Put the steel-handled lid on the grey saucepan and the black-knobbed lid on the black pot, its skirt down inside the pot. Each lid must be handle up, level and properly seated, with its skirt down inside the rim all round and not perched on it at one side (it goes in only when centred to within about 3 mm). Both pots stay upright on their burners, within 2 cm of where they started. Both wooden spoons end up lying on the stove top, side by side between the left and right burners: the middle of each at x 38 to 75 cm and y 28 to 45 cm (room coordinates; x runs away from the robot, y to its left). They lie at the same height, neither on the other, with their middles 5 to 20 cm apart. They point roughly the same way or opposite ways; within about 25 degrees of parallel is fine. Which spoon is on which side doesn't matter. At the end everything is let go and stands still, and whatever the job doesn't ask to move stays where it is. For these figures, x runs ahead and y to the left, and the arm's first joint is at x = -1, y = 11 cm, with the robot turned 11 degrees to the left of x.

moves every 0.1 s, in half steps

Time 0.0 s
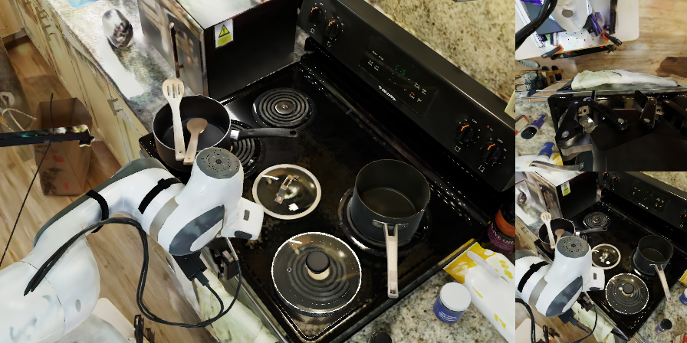C552 R474762393489599505442489581087e408673297

R513506522501498498500
R528510545501496498500
R552520586502488494494
R570528620500480492494
R584534644501472490485
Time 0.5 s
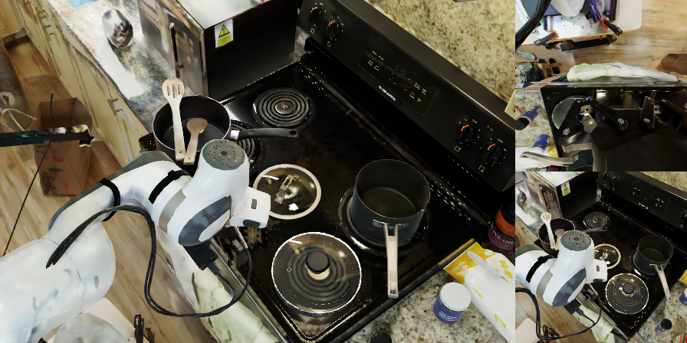C552 R481764403493599508438490578080e415668305

R592540659499468487490
R597544664500464485481
R600544667502462486490
R600542669502462486481
R600540669504462485490
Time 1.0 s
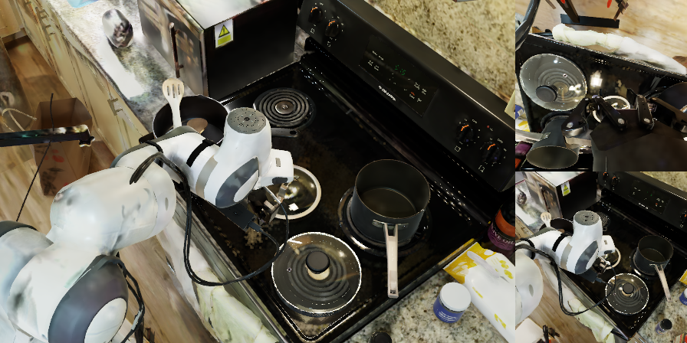C552 R497771431501600510423495564055e435661331

R599540665506464485486
R596538662506466487495
R588534645505470489500
R579530633504474491500
R564522608504482493500
